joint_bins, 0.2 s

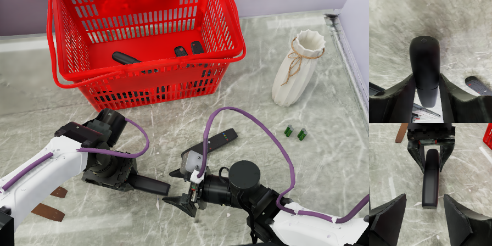R joints 44 90 29 47 -31 -7, 227 32 121, 24 95 -21, 97 -25 0, 56. L joints -25 98 62 -51 3 -98, 264 135 56, 5 -7 -100, 96 -29 7, 35. Camera 14 0 870, 44 0 -90, -1 -100 0

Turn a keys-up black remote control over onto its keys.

128 128 128 128 128 128 154 129 133 121 140 130 128 0
